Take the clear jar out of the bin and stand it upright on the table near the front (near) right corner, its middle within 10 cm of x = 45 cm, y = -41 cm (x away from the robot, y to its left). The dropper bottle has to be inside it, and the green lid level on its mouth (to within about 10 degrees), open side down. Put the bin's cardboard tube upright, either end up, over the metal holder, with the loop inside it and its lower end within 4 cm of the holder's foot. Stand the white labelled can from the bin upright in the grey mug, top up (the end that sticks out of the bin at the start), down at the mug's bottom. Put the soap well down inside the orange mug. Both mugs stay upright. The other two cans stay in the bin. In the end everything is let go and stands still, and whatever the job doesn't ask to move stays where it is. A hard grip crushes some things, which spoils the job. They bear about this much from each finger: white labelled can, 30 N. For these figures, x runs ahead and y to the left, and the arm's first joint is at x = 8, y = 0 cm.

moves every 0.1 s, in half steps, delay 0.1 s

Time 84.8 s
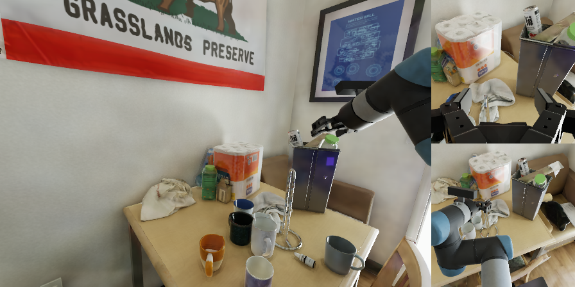C512 R585519397499554584600496504072

R586494697457510491500
R617502705454512497500
R648508698455512503500
R667516680459514509500
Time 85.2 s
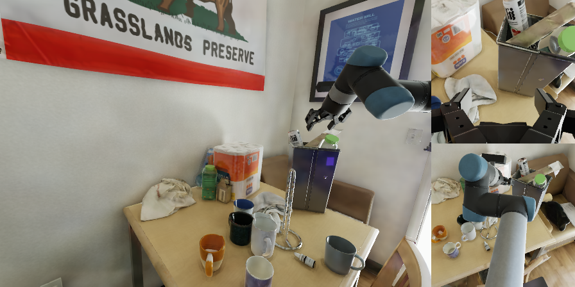C512 R601519432507575566600492498072

R676520653462512514500
R663520619468512516500
R637518584478510516500
R589510548487506511500
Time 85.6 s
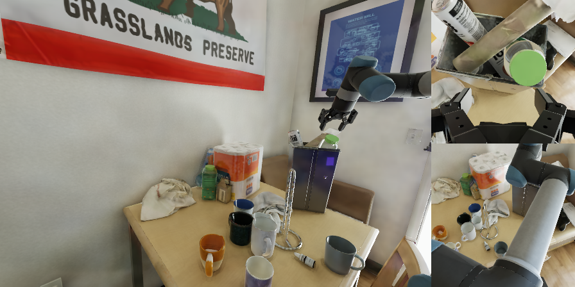C512 R631523459504588547600500491072

R540504521495502506500
R509498505
hold
hold
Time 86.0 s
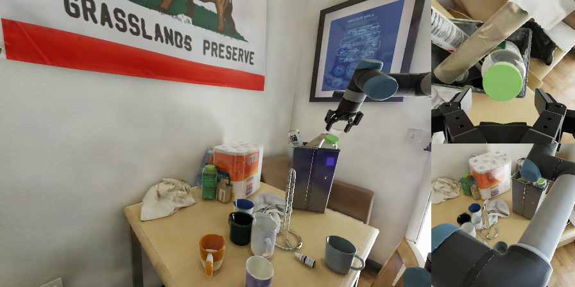C512 R640524463502590543599503490072

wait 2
R499508506
R499518510
R498528514
R498530514
R498532516
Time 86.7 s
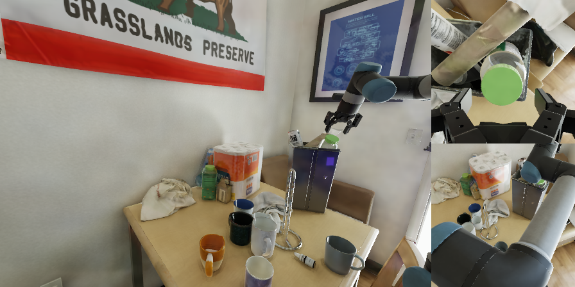C512 R640527465502590544599503490072

R496532516
R497524510
R497522508
R497524508
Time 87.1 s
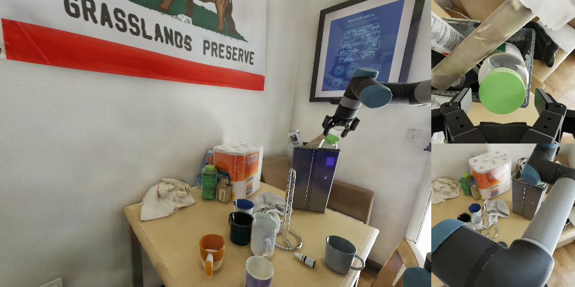C512 R640531467502590544599503490072

R497524510
R497518508
R497514506
R498510504500500500485
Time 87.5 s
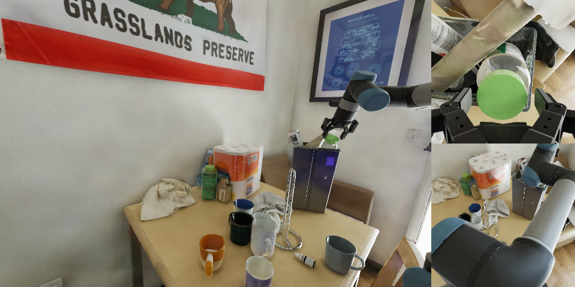C512 R640534468502590544599503490072

R498508502500500500485
R498506500500500500485
R496506500
R496504500
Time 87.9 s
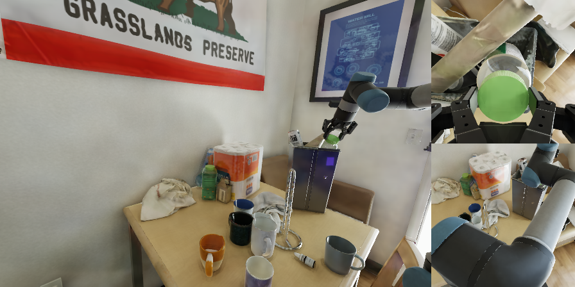C512 R640534469502590544599503489057

R498500500
R500498498500500500477
R500496496500500500477
R499486492500500500477
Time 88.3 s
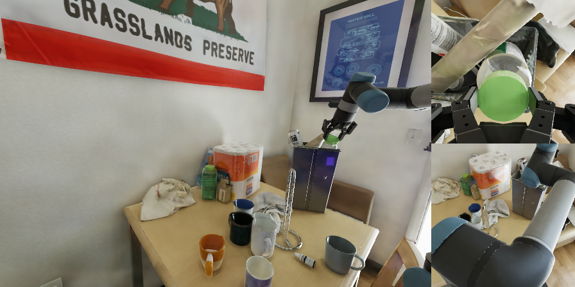C512 R640534468502590544599503489056

R499478488
R500472486
R501470488
R501468488
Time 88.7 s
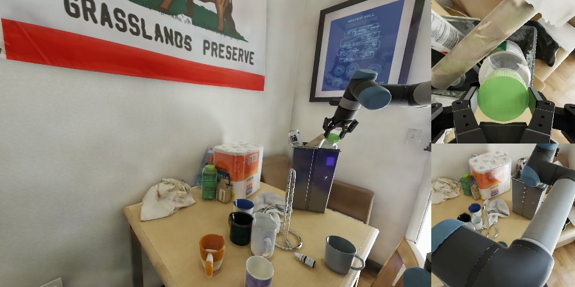C512 R639531466502590544599503490056

R502466486
R501476490
R502484496
R502492500
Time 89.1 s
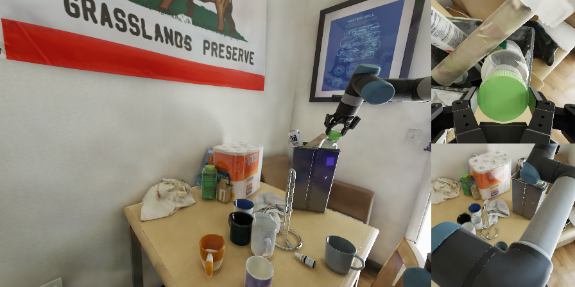C512 R639528465502590544599503490056

R502492500
R502494500
R502494500
R500496500
hold
